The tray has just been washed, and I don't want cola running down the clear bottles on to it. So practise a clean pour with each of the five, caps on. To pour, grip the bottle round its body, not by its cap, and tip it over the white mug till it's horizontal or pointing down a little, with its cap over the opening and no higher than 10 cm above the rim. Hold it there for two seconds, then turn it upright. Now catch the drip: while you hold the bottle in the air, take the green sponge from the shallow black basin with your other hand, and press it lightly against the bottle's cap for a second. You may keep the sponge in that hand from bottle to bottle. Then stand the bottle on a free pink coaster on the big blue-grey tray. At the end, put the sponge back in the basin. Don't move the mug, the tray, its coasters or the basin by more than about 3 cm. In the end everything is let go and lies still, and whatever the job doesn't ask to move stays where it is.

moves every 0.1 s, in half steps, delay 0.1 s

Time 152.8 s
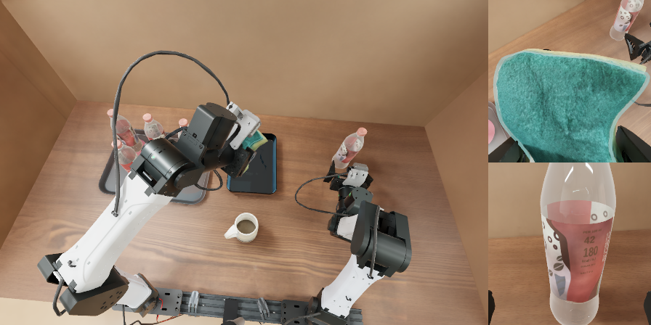C561 R596698358522512597598499478097 L502633331547569555576501435057

R507512509
R507508507
R505508506
R505508506
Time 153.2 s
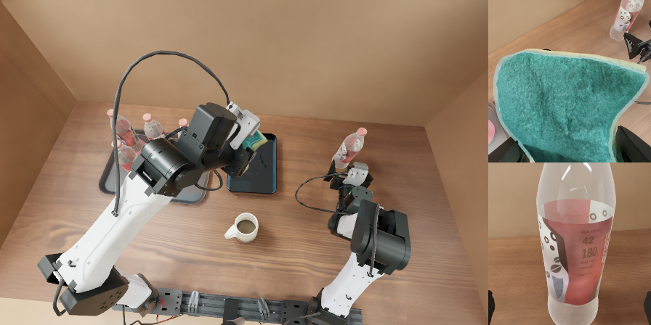C561 R596698358522512597597499478097 L502633331547569555576501435057

R505508506
R504508504
R502504502
hold
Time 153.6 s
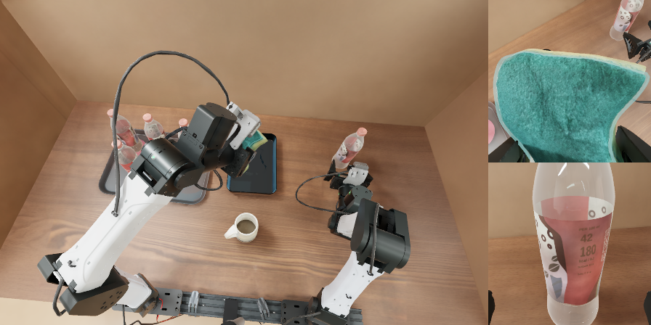C561 R597700359522513597597501477097 L502633331547569555576501435057

hold
hold
R506506523
R513510545
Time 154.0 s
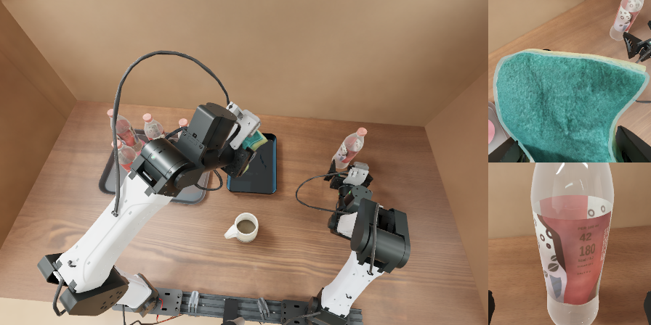C561 R597700360523513597597502477097 L502633331547569555576501435057

R512508537
R507506533
R505506534
R506508536
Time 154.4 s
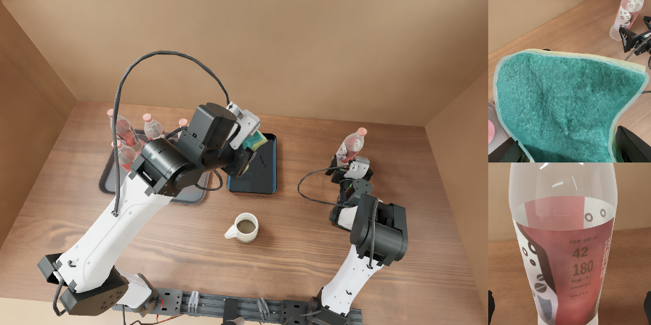C561 R601701367524513596597501476097 L502633331547569555576501435057

R501508530
R496506524
R494504523
R494504521
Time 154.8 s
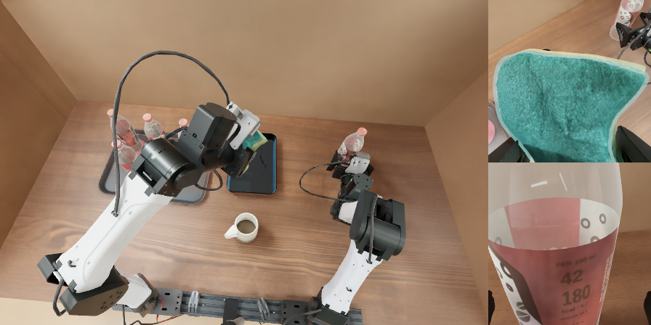C561 R603702371524513596597501476097 L502633331547569555576501435057

R492506521
R490506521
R490506519
R487504513
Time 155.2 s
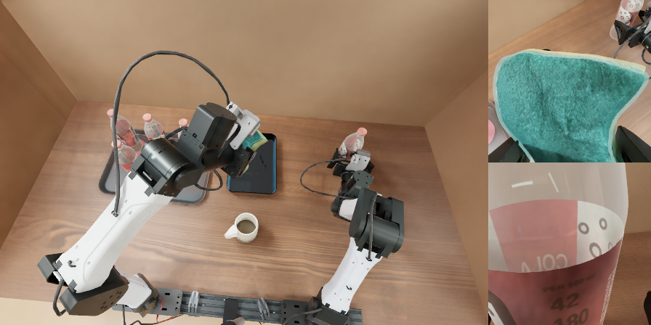C561 R604703373524513596597501475097 L502633331547569555576501435057

R487502507
R486502505
R484502506
R484502506
R484502506
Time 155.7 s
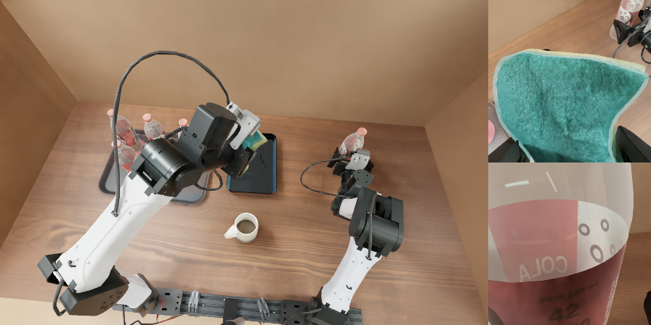C561 R603703374524513596597501476097 L502633331547569555576501435057

R488502503
R494502503
hold
hold
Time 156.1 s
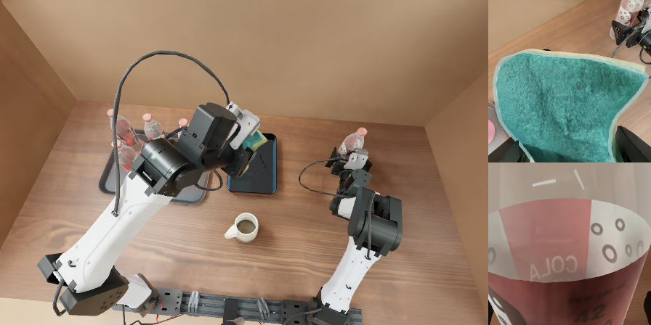C561 R602703374523513596597501477097 L502633331547569555576501435057

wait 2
R500500500500500500460
R500500500500500500460
R500500500500500500472
R500500500500500500487
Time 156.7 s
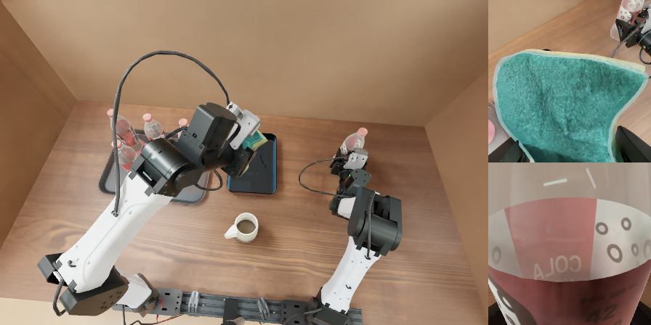C561 R602703375523513596597501477062 L502633331547569555576501435057

R500500500500500500488
R500500500500500500488
hold
R500476500
R500452498
R493426493502496500490
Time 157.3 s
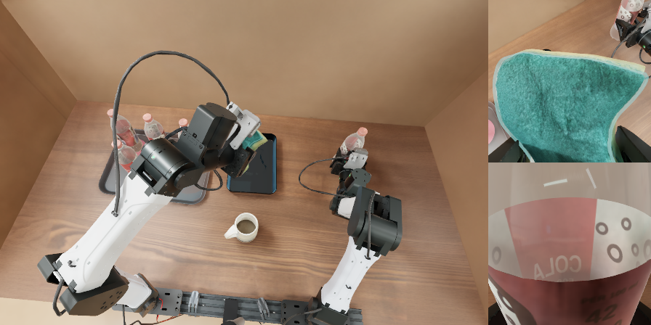C561 R602703375523515596597502477062 L502633331547569555576501435057

R485400487504494498490
R467386475510488495490
R450374465516482494490
R429394455516476494490
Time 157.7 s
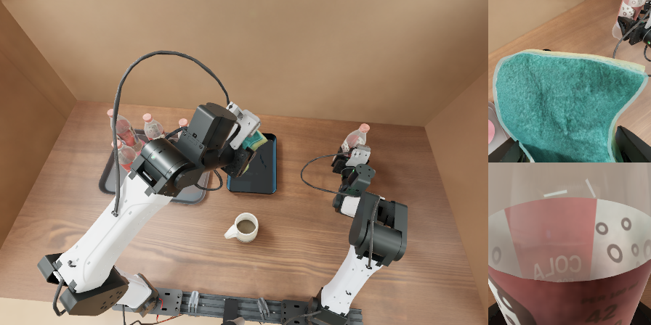C561 R600695372521518596598502478062 L502633331547569555576501435057

R417420450512470497490
R412442449508468497490
R412446447510468495490
R410446445510468495490
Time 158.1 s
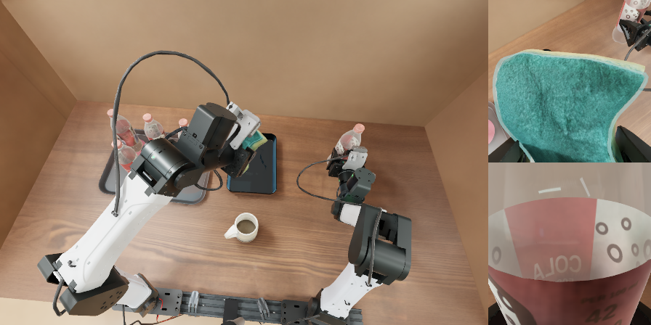C561 R588690365508518598599504491062 L502633331547569555576501435057

R408446441512466495490
R429448455514472495490
R429450453514472495490
R425454449512472495490
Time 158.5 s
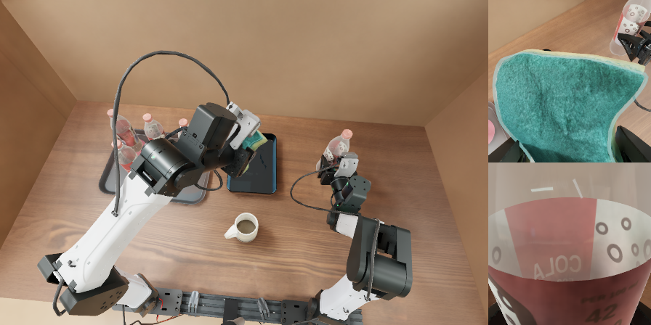C561 R577688359496517598600505504062 L502633331547569555576501435057

R414454440511468493490
R429452453513474493490
R431456451512474495490
R426462445510472495490
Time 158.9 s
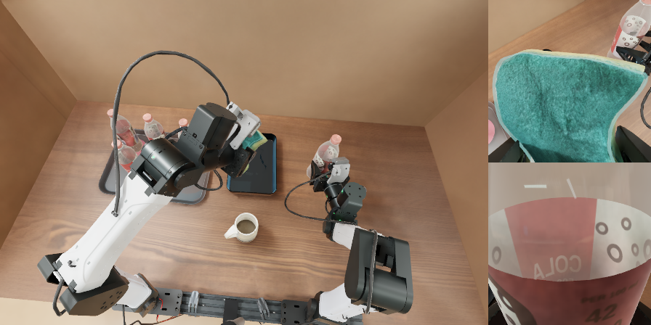C561 R567686353484516597599505516062 L502633331547569555576501435057

R415462438510468495490
R431466451512474495490
R431470449510474495490
R428474443510472495490
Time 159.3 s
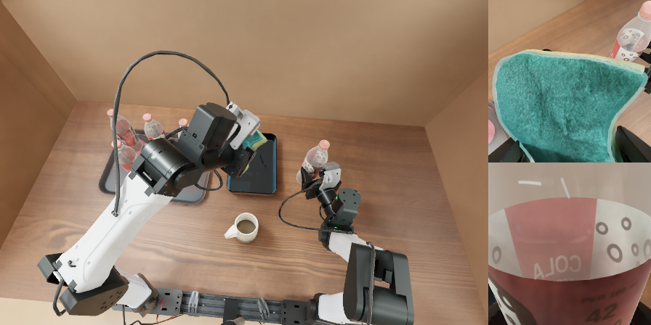C561 R556684346472516595596505527062 L502633331547569555576501435057

R417470436510468497490
R434470448512474497490
R434478446510474497490
R432484443508474497490
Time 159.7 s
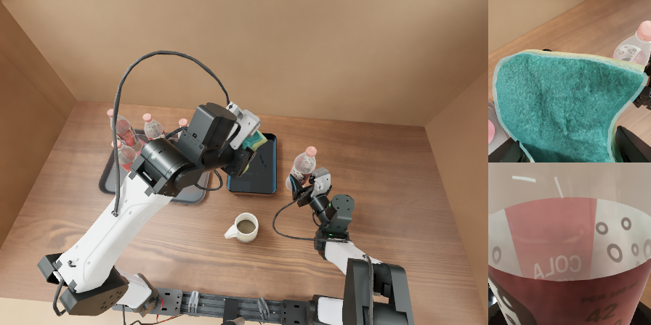C561 R545683340461515591592505539062 L502633331547569555576501435057

R426482441508472497490
R434482446510476497490
R447484453510480497490
R458488458508482497490
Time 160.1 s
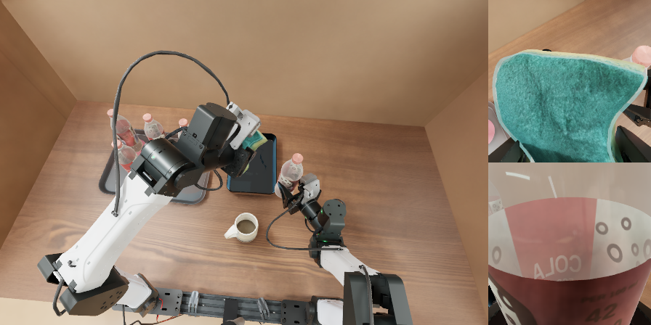C561 R535683333450515585587506550062 L502633331547569555576501435057

R464484463510486497490
R470484465510486497490
R475488468508488497490
R479486470510490497490
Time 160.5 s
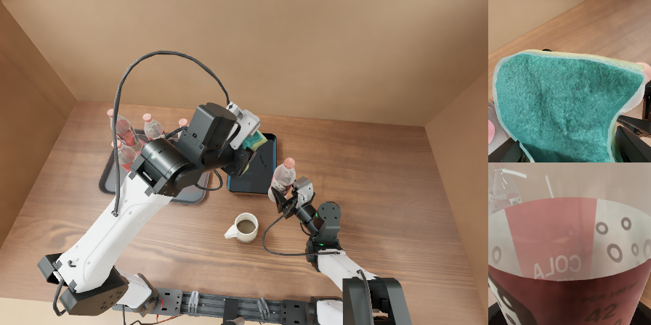C561 R530683331446515583584505554062 L502633331547569555576501435057

R479488470508490497490
R479488470508490497490
R481486472510490499490
R485486475510492499490
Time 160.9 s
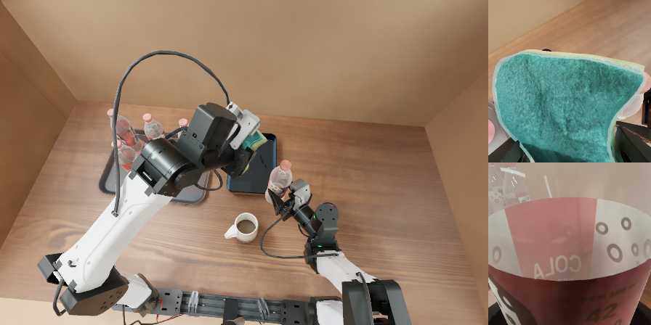C561 R528683329443515581582505557062 L502633331547569555576501435057

R490488477508494499490
R494488481508494497490
R494486481508496499490
R496486480508496499490
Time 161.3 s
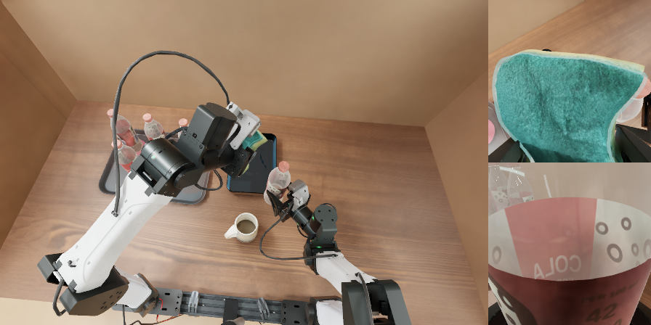C561 R527683329443515581582505557062 L502633331547569555576501435056

R496486482508496499490
R497486486508496499490
R497490492506496497490
R497496494
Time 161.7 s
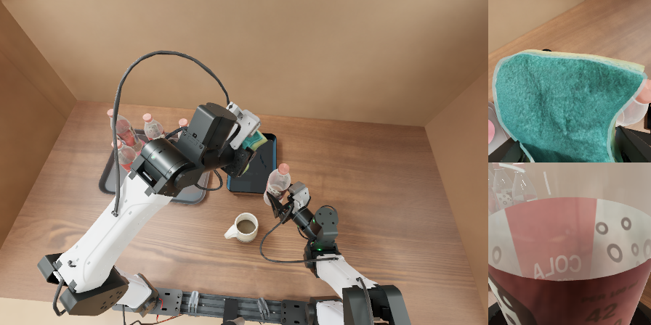C561 R526681327441512580581503559062 L502633331547569555576501435056

hold
hold
R502504500
hold
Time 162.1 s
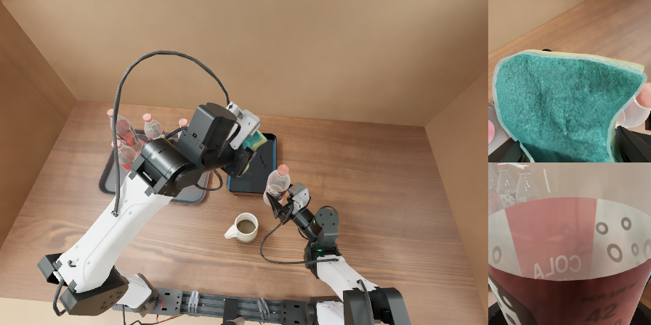C561 R526681326441512580580502559062 L502633331547569555576501435056

hold
hold
R502500502514498480490
R502500502530496461490
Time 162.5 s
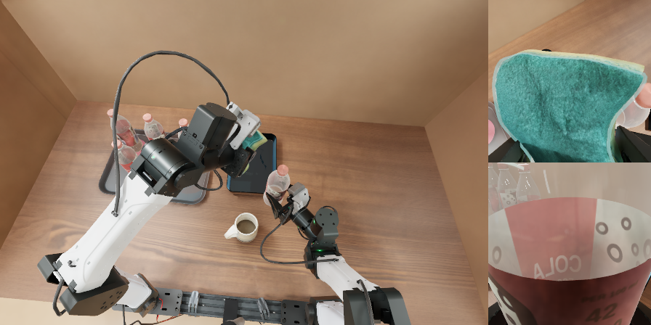C561 R526681326441513580580500560062 L502633331547569555576501435056

R502500502553492428490
R502500502571488406490
R502498502583486389490
R502500502590486380490
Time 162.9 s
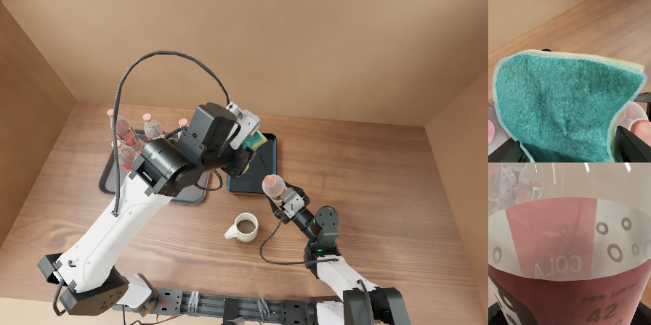C561 R526682326441513580567453557062 L502633331547569555576501435056

R502498502592484378490
R502500502592484376490
R502498502583486389490
R502498502575488402490
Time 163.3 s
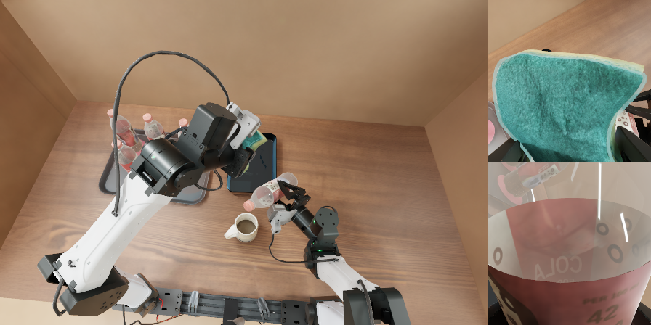C561 R526683326441513580519406529062 L502633331547569555576501435056

R502496502557492426490
R502498504545494443490
R502498504529496465490
R502498502516498480490
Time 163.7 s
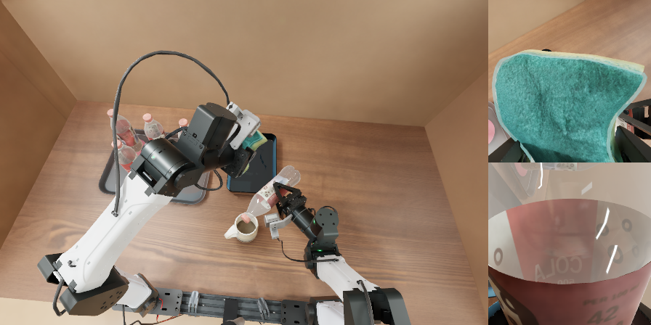C561 R526682326441512580486401505062 L502633331547569555576501435056

R502500502507500489490
hold
R502498502
R502498504
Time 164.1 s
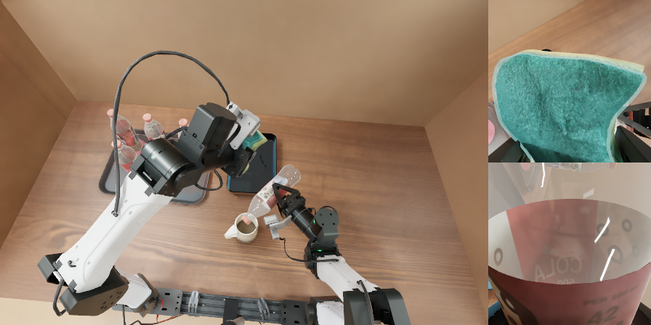C561 R526683326441513580482402502062 L502633331547569555576501435056

R502498504
R502498504
R502498504
R502498504
R502498504
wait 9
L506504497
L512506497498502502490
L521510492496506502490
L529514491494506505490
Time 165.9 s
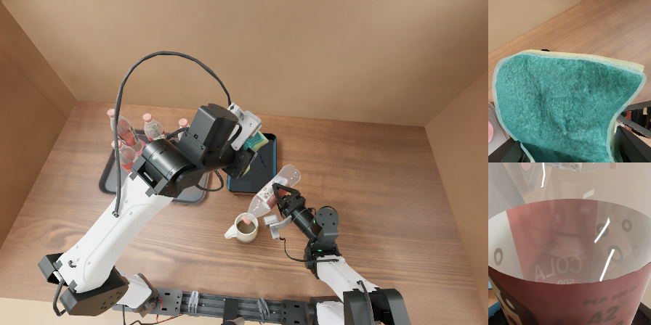C561 R526683326441513580482402502062 L504633330548569554575501434056

L533516489494508505490
L535512488496508502490
R500500500491502515490 L533510489496508502490
R500500500481504526490 L533510487496508502490
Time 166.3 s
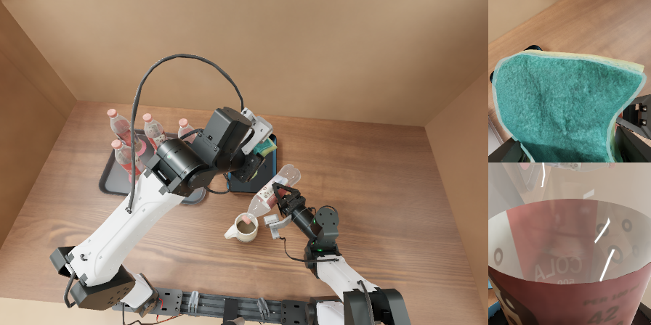C561 R526682326441512580483402502062 L509636328548572550571501430056

R500502500459508554490 L535512486496508502490
R500504500442510578490 L535512486496508504490
R500502500426514602490 L535512488496506504490
R500502498415514615490 L535512488496506504490
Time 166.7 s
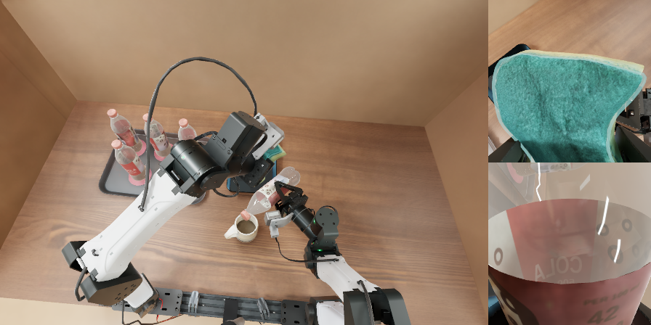C561 R526682326441512580514404525062 L515638326549574546568501426056

R500502498408516624490 L533514489496506504490
R500504498404516628490 L533512489496506504490
R500504498410516622490 L533512491496506502490
R500504498415514613490 L533512491496506502490
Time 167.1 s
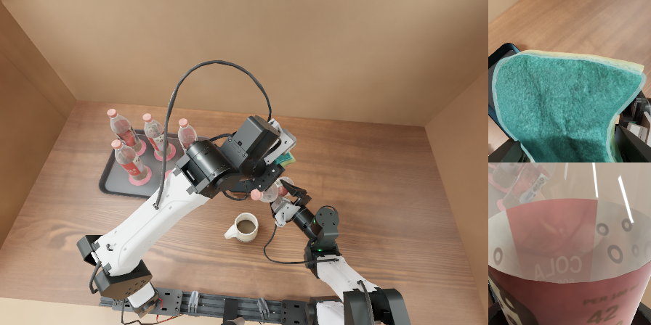C561 R526681326441512580565448556062 L521641323549576542564501423056

R500504498431512591490 L529512491496506502490
R500504498445510574490 L525510491496506502490
R500504498464506546490 L516514494
R500504498481504526490 L508518497
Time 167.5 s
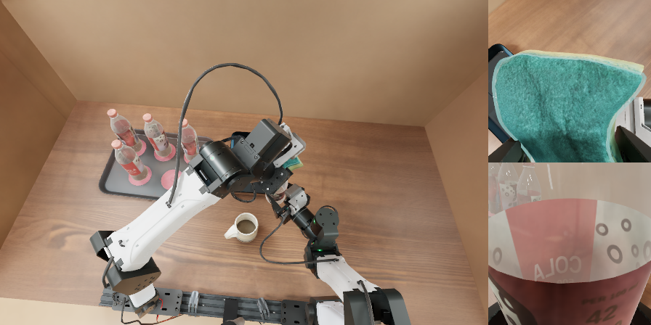C561 R526681326441512580580495560062 L525643322549578539562501421056

R500504498491502513490 L504520500
R500504498495500507490 L500524496
R500504498 L497518494
R498504498 L495512492
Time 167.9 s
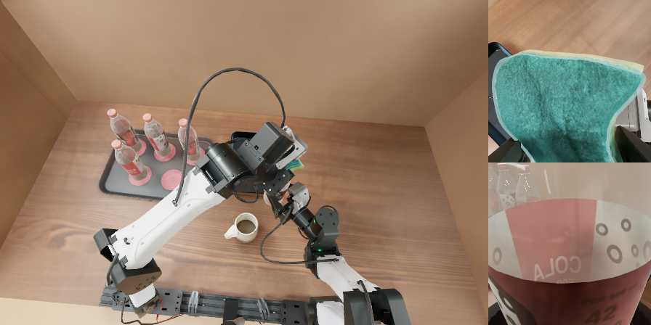C561 R526681326441512580581502559062 L526647323549578539562501421056

R498504498 L491510491
L491512491
L493510491
L493508491
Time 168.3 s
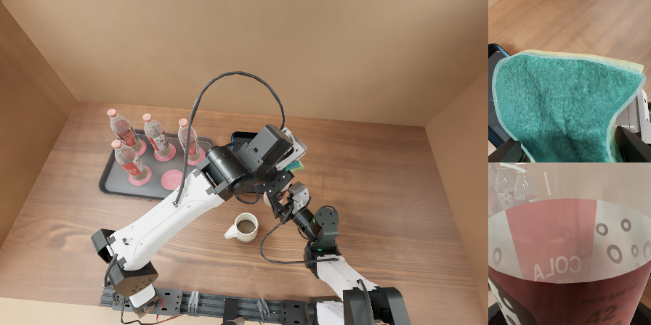C561 R526682326441513580581503559062 L526648323549578539562501421056

L493508491
L493508491
L493508491
L493508491
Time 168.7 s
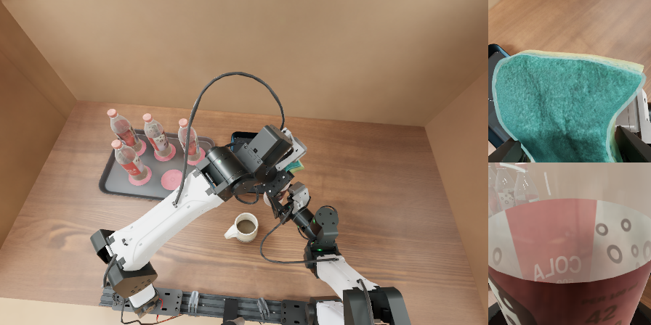C561 R526681326441513580581503559062 L526648323549577540562501421056

L493506493
L497506494
L500506496
L500504496
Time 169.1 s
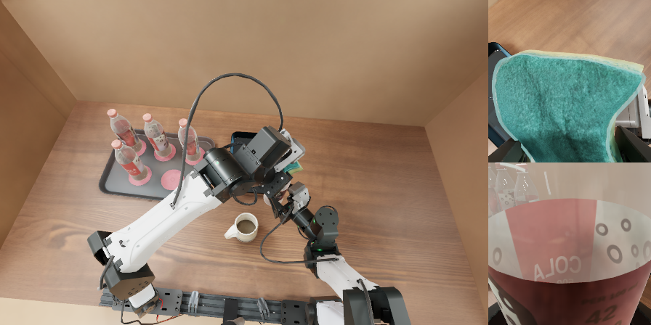C561 R526681326441513580581502559062 L525648322549578539562501421056

L500504498
L500504498
L500504498
hold
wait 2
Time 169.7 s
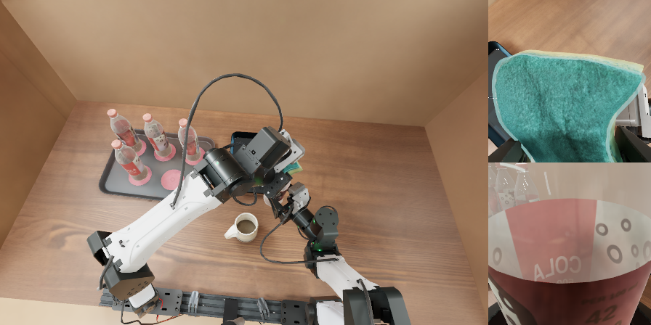C561 R526682326441513580581503559062 L525648322549578539562501421056

hold
hold
hold
hold
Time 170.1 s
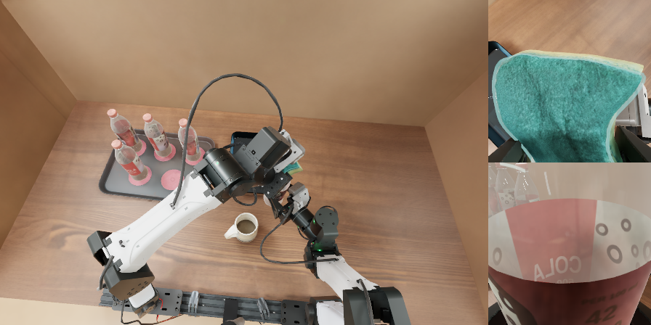C561 R526682326441513580581503559062 L525648322549578539562501421056

hold
hold
hold
hold
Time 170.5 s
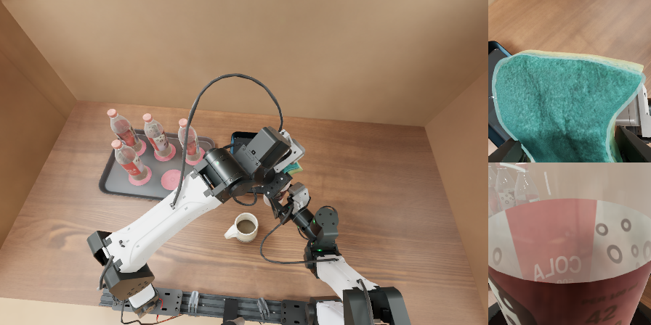C561 R526682326441513580581503559062 L525648322549578539562501421056

hold
L498476500
L492452501502498498490
L485426508511494489490
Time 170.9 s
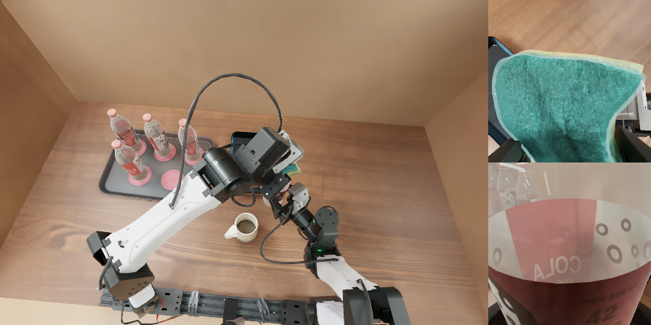C561 R526681326441512580580502560062 L523647319548581535561499420056

R502504500 L480410520520490480490
R473500509498504500490 L474418521520490480490
R445498516498506500490 L470412519524490477490
R424494524498508500490 L466416518524490477490
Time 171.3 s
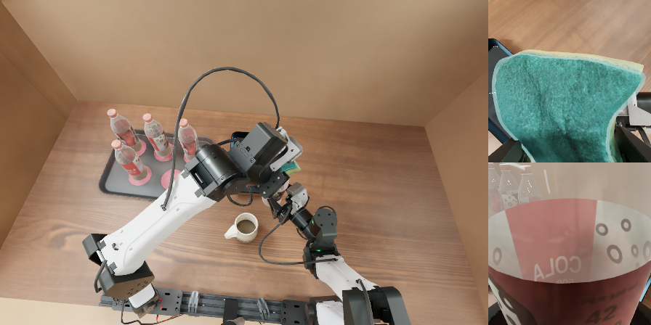C561 R521681325439512578579502562062 L522641320552576539561499421056

R453492531500514500490 L471438513519490486490
R458488538500518500490 L473448515515490488490
R450486541500520500490 L476452517517490488490
R430484543500518502490 L472448517519490486490
